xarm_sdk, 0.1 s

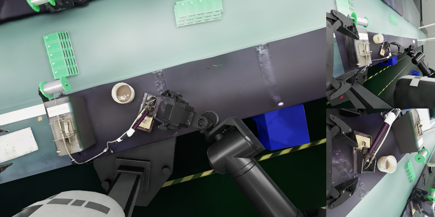R 319 -151 54, 15 67 -72, 98 -21 1, 92. L 159 255 233, 15 -80 -58, -99 -17 -2, 92. Camera 327 -180 707, -2 0 -100, 10 -100 -1
right.set_servo_cartesian([319.4, -151.1, 54.0, 179.4, -43.7, 78.1])
right.set_gripper_position(845)
left.set_servo_cartesian([159.1, 254.6, 233.1, -177.6, -54.4, -82.3])
left.set_gripper_position(846)

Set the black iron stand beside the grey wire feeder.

right.set_servo_cartesian([322.2, -134.5, 37.5, 179.8, -43.9, 77.7])
right.set_gripper_position(850)
left.set_servo_cartesian([159.1, 254.7, 233.1, -177.7, -54.4, -82.3])
left.set_gripper_position(850)
